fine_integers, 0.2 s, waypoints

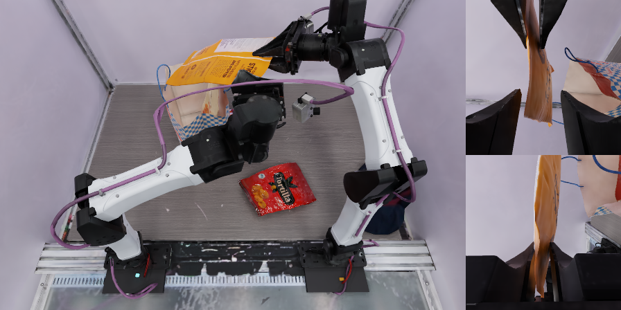R 380 -66 457, 38 89 -26, -8 -25 -97, 15. L 301 -33 450, 98 -17 -7, -11 -22 -97, 46. Camera -115 -6 855, 50 1 -87, -1 -100 -1
38046,-6588,45702,-18077,3454,-2978,1522,30077,-3347,45004,-13740,12770,-14587,4585

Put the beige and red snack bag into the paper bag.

38034,-6598,45703,-18084,3461,-3032,1130,32172,-4542,45503,-13578,13013,-14996,3800
